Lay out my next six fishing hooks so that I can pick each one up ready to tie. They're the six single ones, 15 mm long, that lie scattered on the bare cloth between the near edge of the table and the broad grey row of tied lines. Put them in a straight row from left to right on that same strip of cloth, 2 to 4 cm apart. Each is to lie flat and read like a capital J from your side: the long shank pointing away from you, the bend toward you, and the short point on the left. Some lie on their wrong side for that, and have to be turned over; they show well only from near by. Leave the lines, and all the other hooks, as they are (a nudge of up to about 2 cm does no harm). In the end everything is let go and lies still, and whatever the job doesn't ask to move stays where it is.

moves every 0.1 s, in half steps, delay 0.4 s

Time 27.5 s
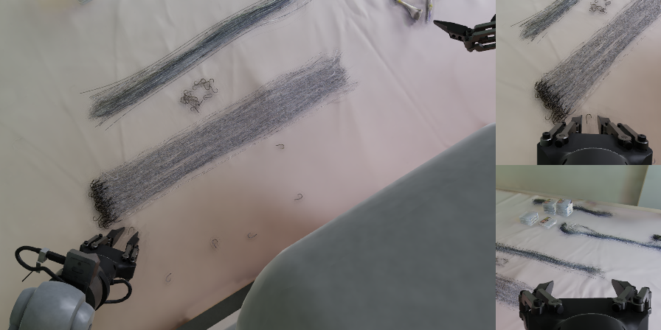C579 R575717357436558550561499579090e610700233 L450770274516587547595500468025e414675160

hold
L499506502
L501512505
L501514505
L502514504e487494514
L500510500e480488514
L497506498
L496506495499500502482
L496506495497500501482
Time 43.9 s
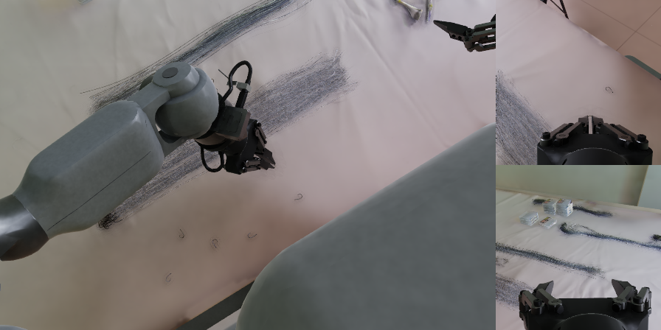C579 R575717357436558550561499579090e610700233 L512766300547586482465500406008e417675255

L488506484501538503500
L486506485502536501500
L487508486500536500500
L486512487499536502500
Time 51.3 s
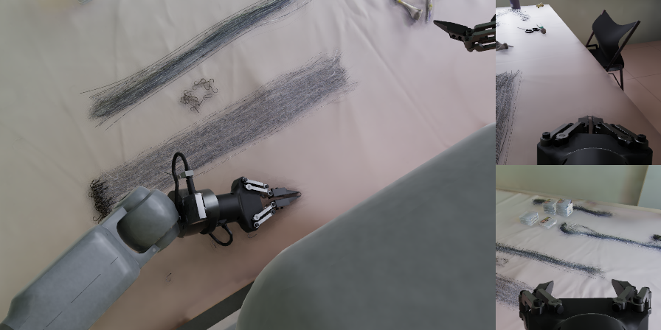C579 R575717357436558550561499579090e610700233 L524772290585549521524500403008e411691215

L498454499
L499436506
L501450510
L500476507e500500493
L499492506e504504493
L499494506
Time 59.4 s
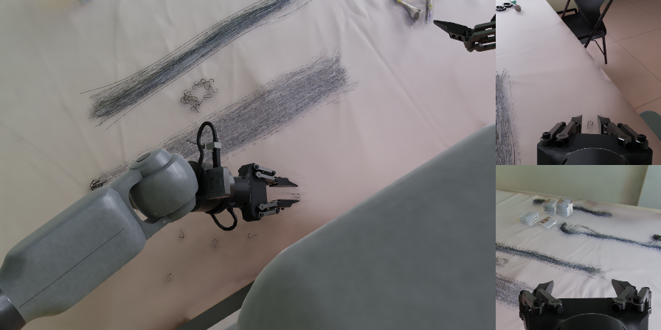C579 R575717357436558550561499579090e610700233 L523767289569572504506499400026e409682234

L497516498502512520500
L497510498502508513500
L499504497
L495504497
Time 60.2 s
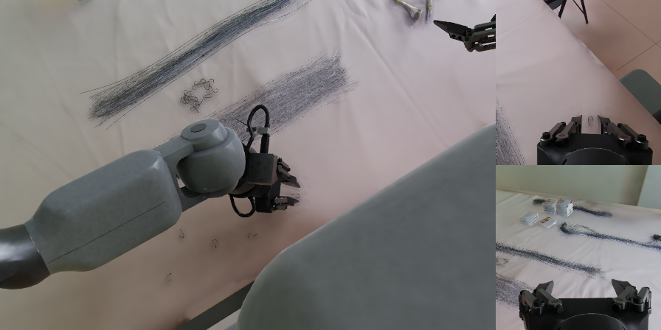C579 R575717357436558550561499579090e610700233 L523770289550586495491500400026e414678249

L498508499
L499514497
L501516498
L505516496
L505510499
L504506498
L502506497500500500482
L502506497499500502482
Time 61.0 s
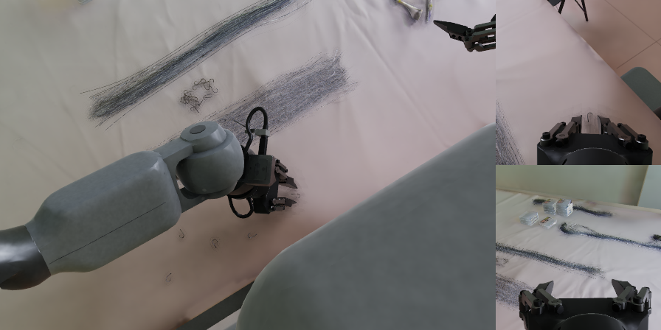C579 R575717357436558550561499579090e610700233 L522772289550587496491500400026e415679249

L502506497499500502487
hold
hold
hold
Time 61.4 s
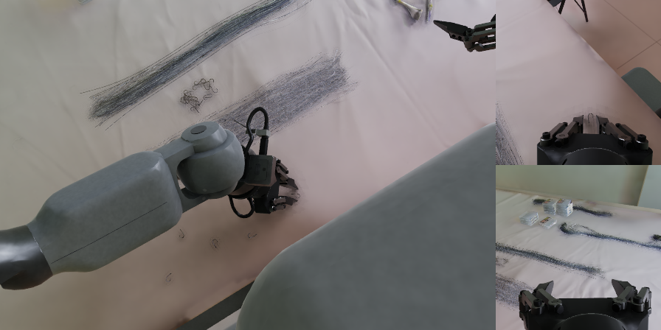C579 R575717357436558550561499579090e610700233 L522773289550587495491500400010e415679249

hold
L501494498
L501484498
L485474498
L469466501
L477478503
L496488502
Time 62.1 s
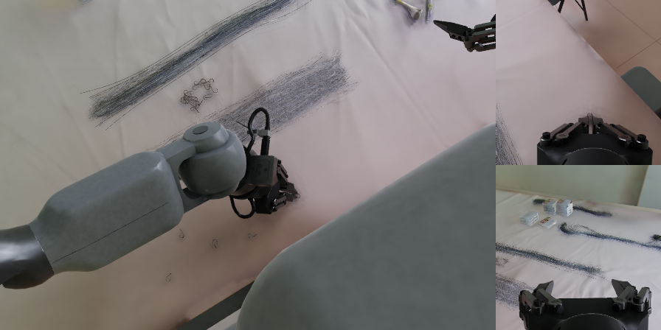C579 R575717357436558550561499579090e610700233 L522772288549587495491500400007e414678249

L505492499
L505492499
L505492499
L503494499
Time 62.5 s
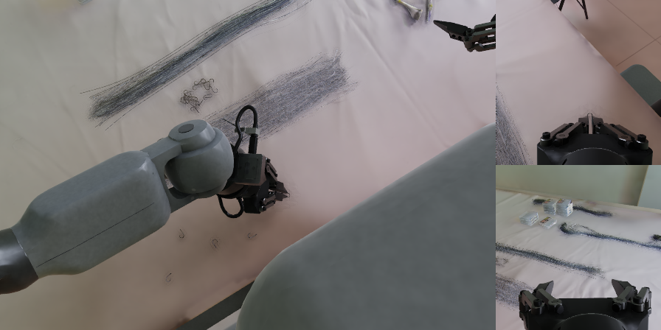C579 R575717357436558550561499579090e610700233 L518769289549587495491500400007e412676248

L502496501
hold
hold
hold
hold
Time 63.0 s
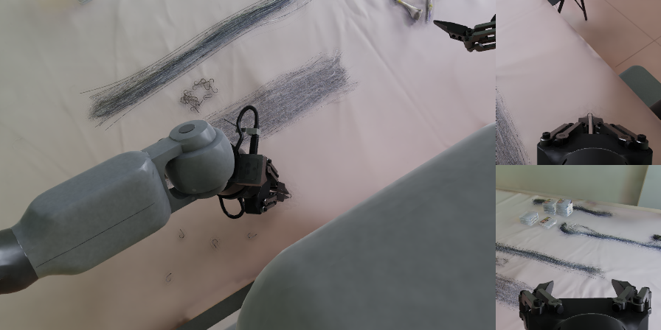C579 R575717357436558550561499579090e610700233 L519768288549587495491500400007e412675249

hold
L496496500500516500500
L488492500500532500500
L474498508502536501500
L465504508501534503500
L462506506499534502500
L464504507499534502500
L464506507501534503500e512492519
L466506506502536501500e513498517
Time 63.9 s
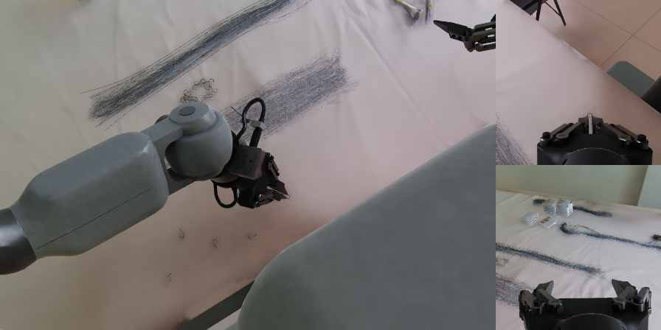C579 R575717357436558550561499579090e610700233 L516766288548586483466500406007e413671254

L471504506500534500500
L469506505501534503500
L466508506501534503500
L466508503501534503500e516498516
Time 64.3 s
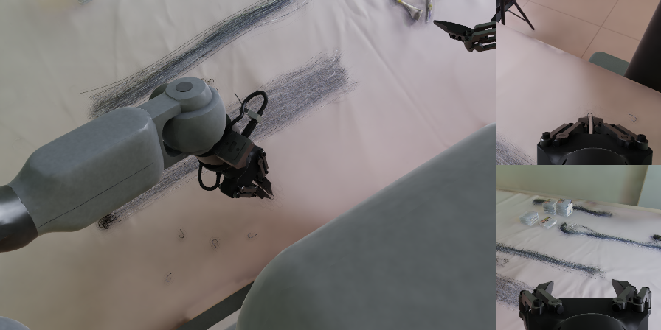C579 R575717357436558550561499579090e610700233 L509766288541586471442500418007e415667260

L466512506501534503500e519502516
L476512505500534500500
L486510501500520500500
L487512502499516502500
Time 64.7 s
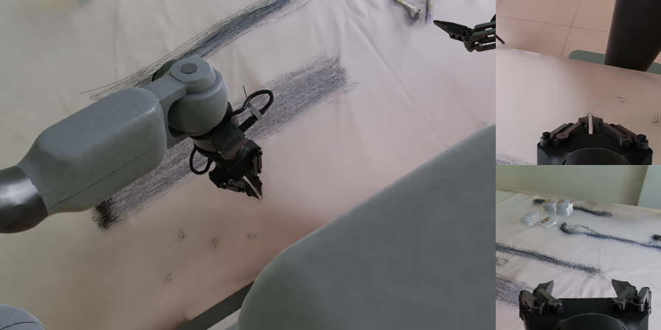C579 R575717357436558550561499579090e610700233 L503767288532587461423500436007e419666264

L486514504499518502500
L489516503502518501500
L487514502502514501500
L493512500499508502500
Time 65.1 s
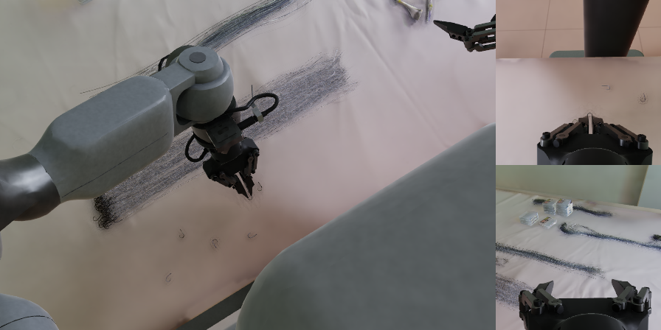C579 R575717357436558550561499579090e610700233 L500768288525586456413500451007e422666267

L497512501
L497512498
L498512496
L499508497500498500519
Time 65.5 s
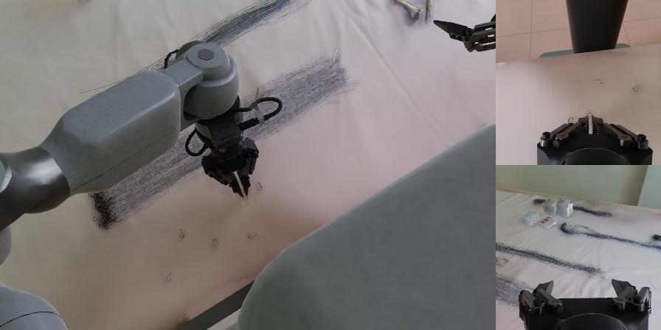C579 R575717357436558550561499579090e610700233 L499770289520587454408500461007e424666269

L499506497500498500519e501494503
L498506499500500500515e500494504
L496502500
hold
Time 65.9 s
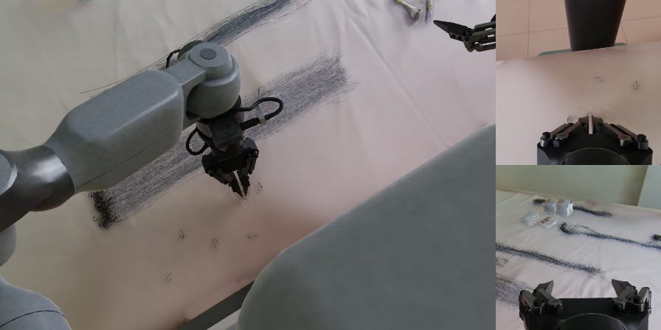C579 R575717357436558550561499579090e610700233 L499771289519587454408500461011e425666270

hold
hold
hold
hold
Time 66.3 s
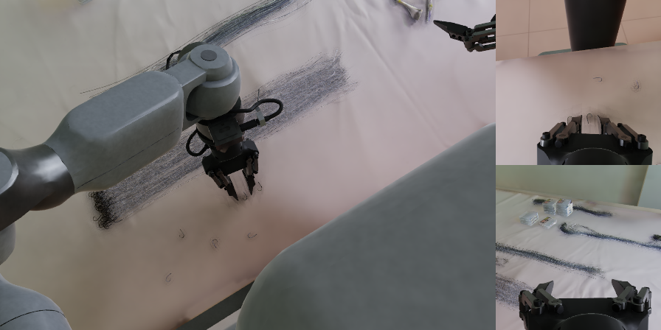C579 R575717357436558550561499579090e610700233 L499772288519587454408500461026e425665270

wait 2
L500488500
L500476500
L485480475506504501500
L469490450511510504500
L465494433511512504500
L483492450508510502500
L484496460506508501500
L485500466507508500500
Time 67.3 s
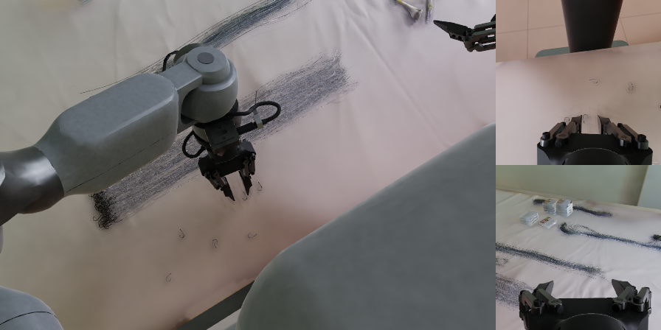C579 R575717357436558550561499579090e610700233 L494770285516589458407499462026e421663268

L482502464506506501500
L488500470504506500500
L491500476504504500500
L492500482
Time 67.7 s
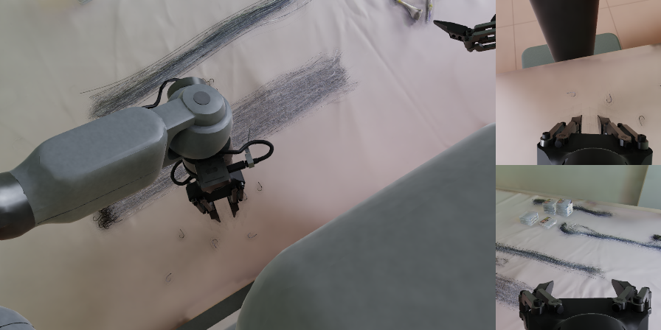C579 R575717357436558550561499579090e610700233 L490769277512592463405500468026e414661262

L496500484502504501500
L495500488
L496500486502502501500
L494500487503502499500
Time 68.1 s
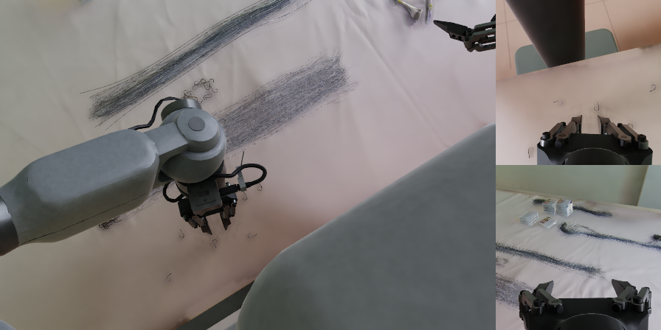C579 R575717357436558550561499579090e610700233 L487770272511593465405500470026e411660259

L496500486503502499500
L496498491
L500498496
hold
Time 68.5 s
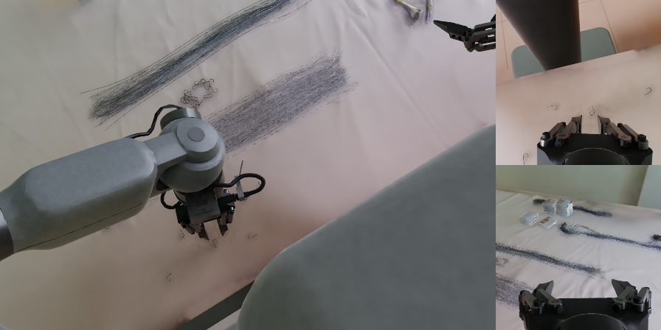C579 R575717357436558550561499579090e610700233 L486770270510594467404500472026e409660258

hold
hold
L503506495
L505512491
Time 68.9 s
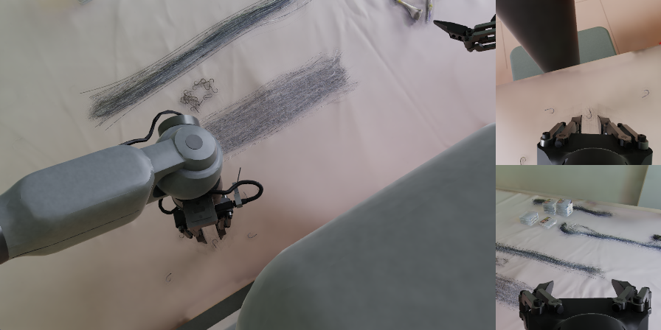C579 R575717357436558550561499579090e610700233 L485770269509594467404500472026e409660257

L506514490
L504514493
L501510498
L501506498
L503504499500502500482
L503504499500502500482
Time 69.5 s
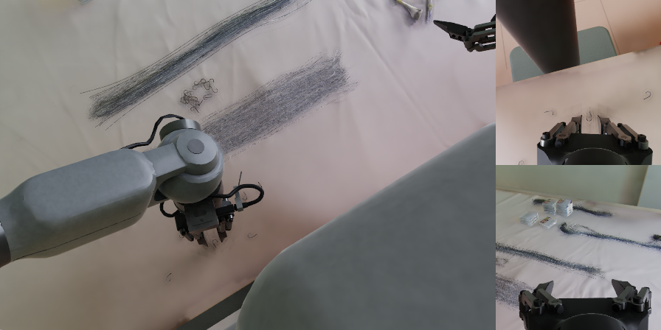C579 R575717357436558550561499579090e610700233 L486772268510594467404500472026e409660256

L504504498500500500487
hold
hold
hold
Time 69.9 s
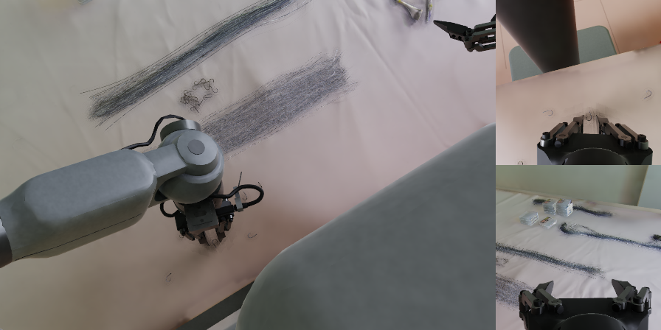C579 R575717357436558550561499579090e610700233 L486773268509594468404500473010e409661257

hold
L501492498
L501484498
L498474515
L495470536
L495480532
L498492515
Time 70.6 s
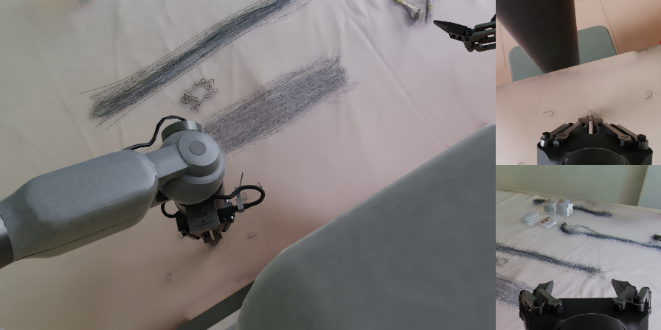C579 R575717357436558550561499579090e610700233 L486772267509594467404500473008e409660257

L498498503
L500498504
hold
hold
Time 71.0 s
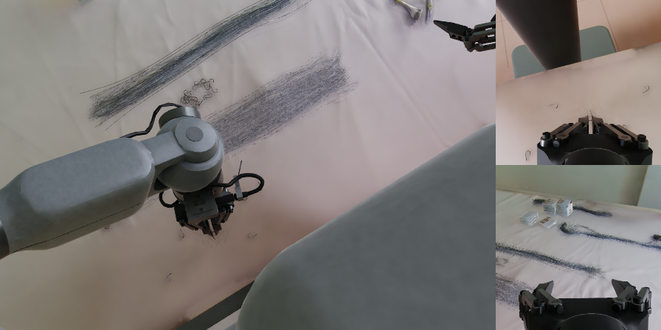C579 R575717357436558550561499579090e610700233 L486768272509594467404500473008e409658257

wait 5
L500496500500484500500
L500492500500466500500
L498494499498458499500
L504496498498460499500
L503498499500460500500
L504498498501460498500
L503500495499460497500
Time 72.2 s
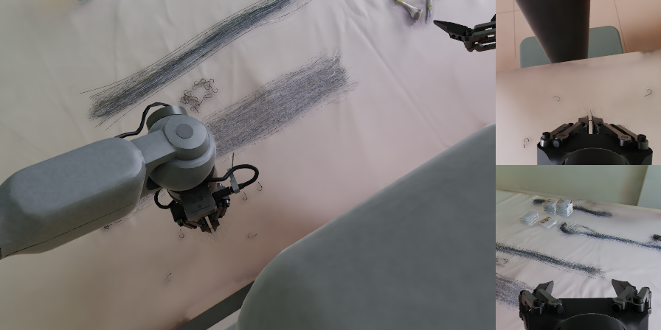C579 R575717357436558550561499579090e610700233 L485767273515594470411500454008e406658254

L505500496499460497500
L504500498498460499500
L504500498498460499500e485526450
L504500498501460498500e487528446
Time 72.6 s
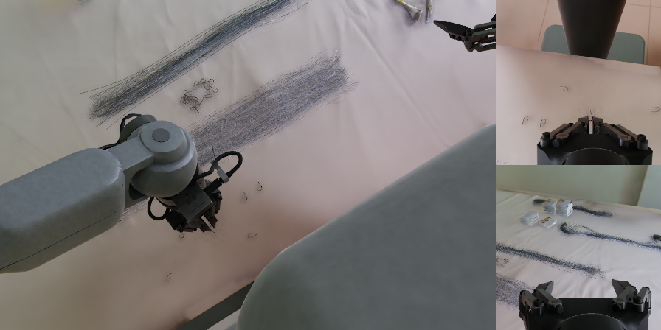C579 R575717357436558550561499579090e610700233 L485767274523594476428500430008e402660247

L505500496501460498500
L505498499498460499500
L505498499498460499500
L504500498501460498500
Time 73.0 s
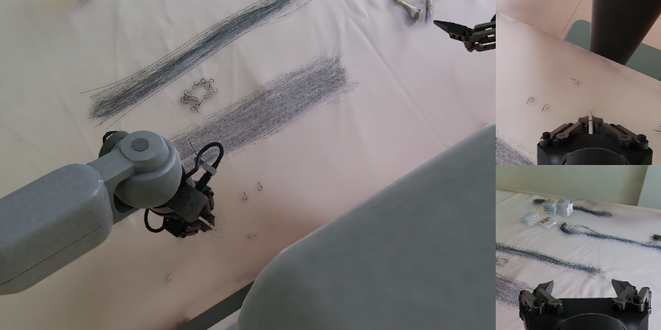C579 R575717357436558550561499579090e610700233 L485767275529594484452500412008e399663238

L503500495499460497500
L505500496498460499500
L503500499500460500500e503532446
L505498496501460498500e507534441
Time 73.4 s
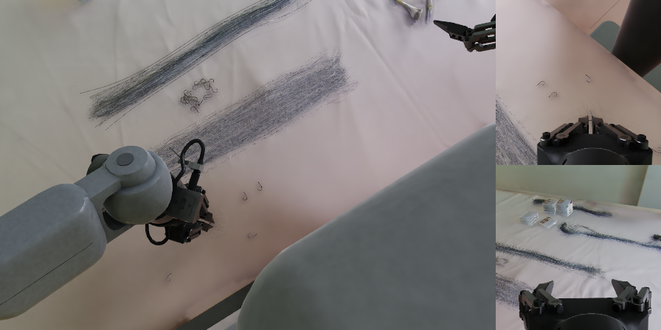C579 R575717357436558550561499579090e610700233 L486767276533594493480500402008e398667229

L505498496499458497500
L506498497499460497500
L500500500498460503500
L478504499498456511500e484366623
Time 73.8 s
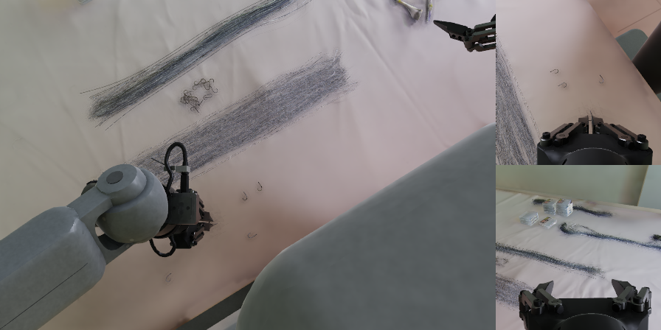C579 R575717357436558550561499579090e610700233 L485767277533594504509500400008e397668224

L460510493497450512500e493416568
L471508490497452510500e499466522
L493502492498460503500
L505500496500462500500
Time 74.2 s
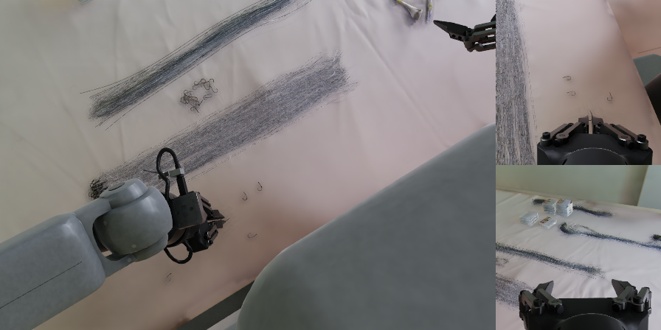C579 R575717357436558550561499579090e610700233 L490766278536593513535499406008e395660229

L506500494499462497500
L506500494499462497500e503526483
L505500496498460499500e505522491
L506500494498462499500
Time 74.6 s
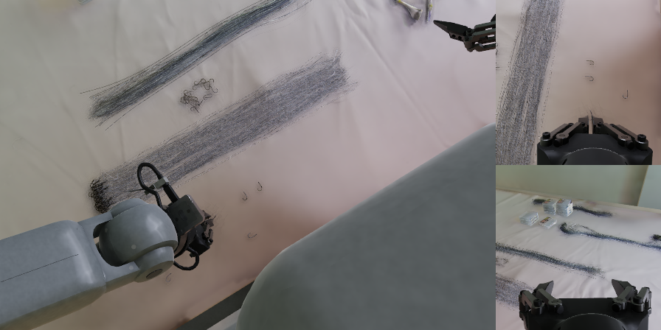C579 R575717357436558550561499579090e610700233 L485767279525594522564501423008e394654234

L509500496499462497500
L506500497499460497500e511524502
L506500497500460500500e512520512
L504500498500462500500
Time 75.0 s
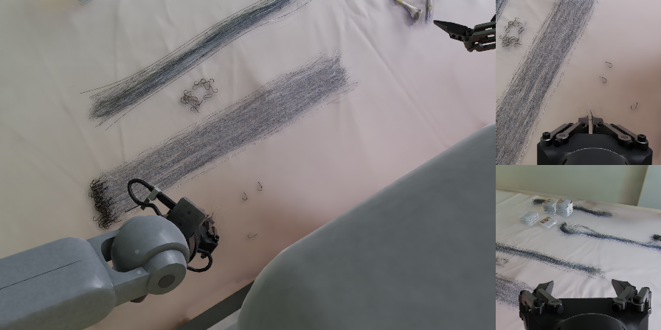C579 R575717357436558550561499579090e610700233 L485767280518594529583500445008e395660231

L507500495499462497500
L506502497498460499500
L510502499498460499500
L508506498499462497500
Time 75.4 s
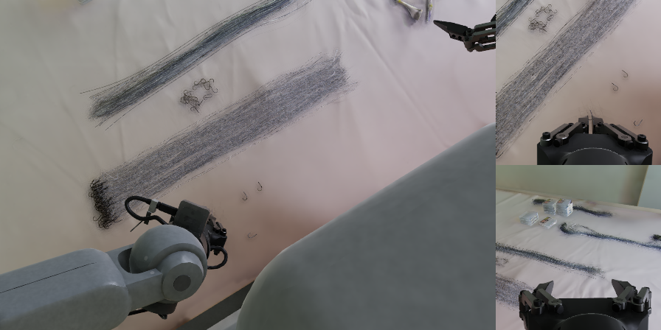C579 R575717357436558550561499579090e610700233 L485767281509594533596500472008e398666230

L503510499500460500500
L502514497500464500500
L506516497498474499500
L500516496498476499500
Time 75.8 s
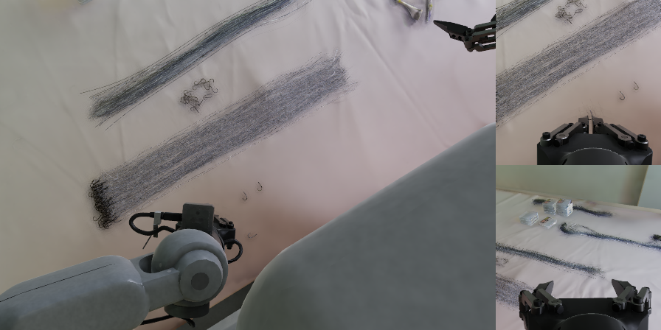C579 R575717357436558550561499579090e610700233 L485767281500594534600500501008e402674230

L501510498500484500500
L502510497
L501510498
L501510498
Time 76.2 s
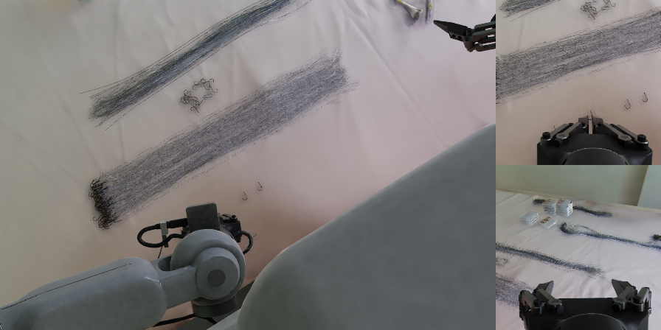C579 R575717357436558550561499579090e610700233 L485770282492594534597500523008e405680229

L502508497e499492513
L503506495498500499519e499492513
L498502499500500500519
L497502498500500500515
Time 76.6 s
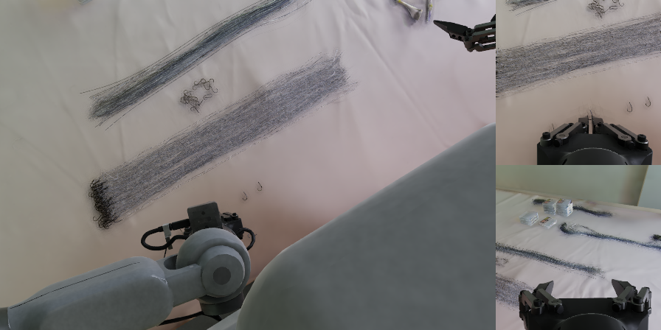C579 R575717357436558550561499579090e610700233 L485771282491594533597500526008e407682229

hold
L498502496
hold
hold
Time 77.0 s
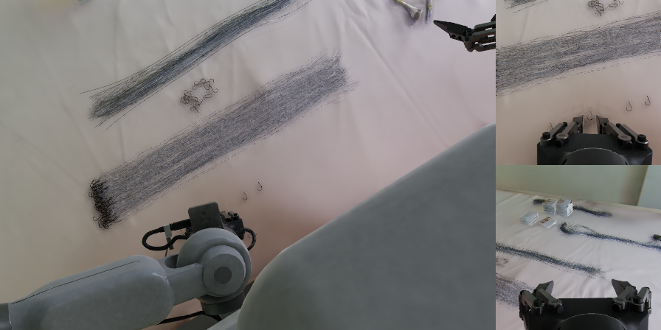C579 R575717357436558550561499579090e610700233 L486772282492594533597499526025e407681231

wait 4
L500488500
L500476500
L506472501500518500500
L510478499500534500500
L510486494500538500500
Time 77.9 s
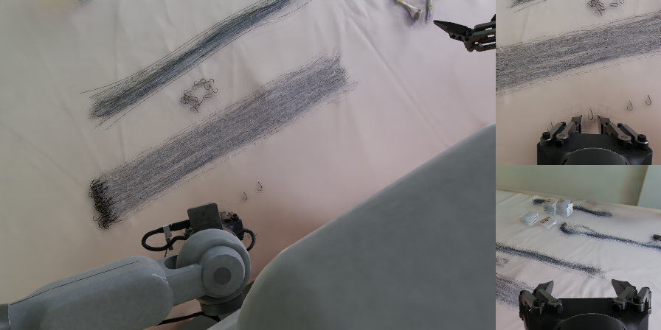C579 R575717357436558550561499579090e610700233 L485772281491594533597500526026e406680231

L513490494501538498500
L516494493501540498500
L514496492500540500500
L514496492500540500500
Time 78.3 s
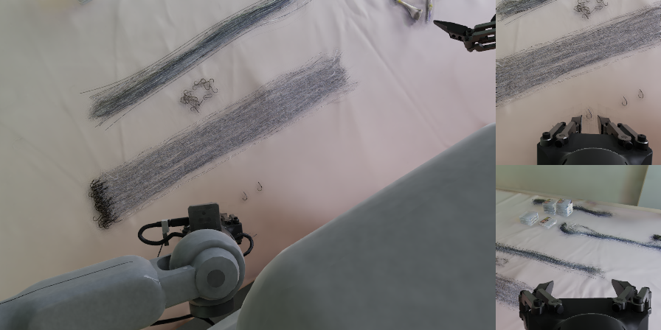C579 R575717357436558550561499579090e610700233 L486768280497594533600500507026e403676232

L513496494500538500500
L513498494500538500500
L516498493502540501500
L516498493502540501500
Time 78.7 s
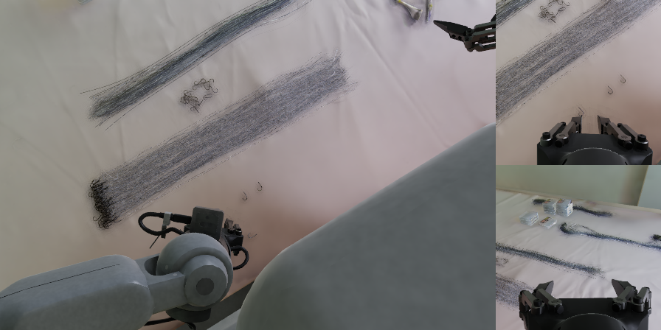C579 R575717357436558550561499579090e610700233 L490767279508594533598500478026e401670234

L514498492500540500500e502442557
L513498494500540500500e506434569
L507500500502540501500
L510502494499538502500
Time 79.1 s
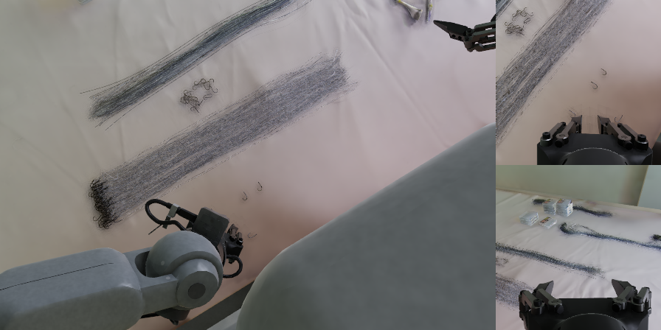C579 R575717357436558550561499579090e610700233 L493767276517594530587500452026e399663239

L510502494501538503500e523444564
L514500496502540501500e531436574
L506502497502542501500
L506504497501540503500
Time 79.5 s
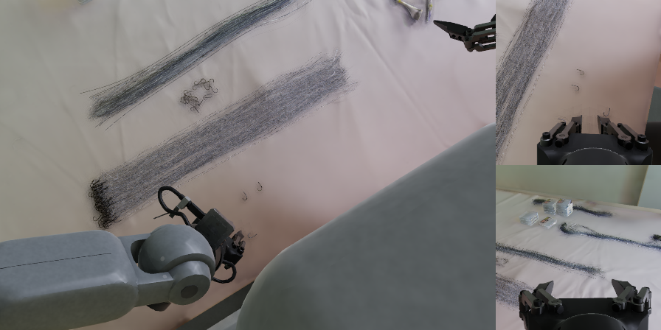C579 R575717357436558550561499579090e610700233 L496767274525594523570499429026e401652249

L509504496499538502500e540452558
L511504497500538500500e542456555
L504506500502536501500
L503506499502522501500
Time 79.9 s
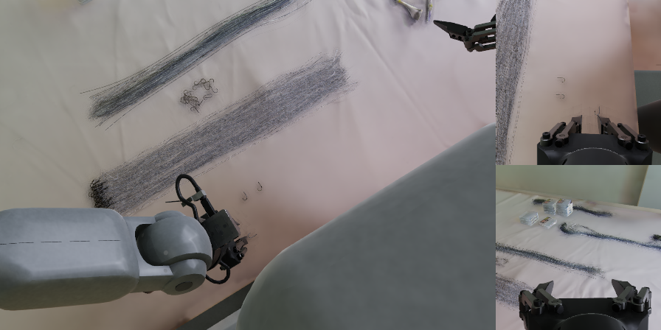C579 R575717357436558550561499579090e610700233 L499767273530594516547500412026e406642260

L503508502502520501500
L504510498500524500500
L503510502500526500500
L501508503499516502500e502506501
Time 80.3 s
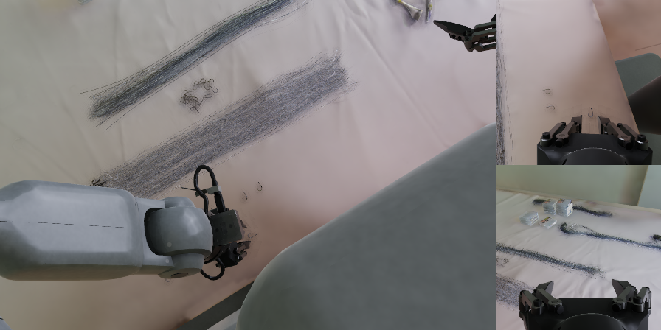C579 R575717357436558550561499579090e610700233 L501768272533594509525500403026e413636269

L500502504e492512490
hold
L504500500
hold
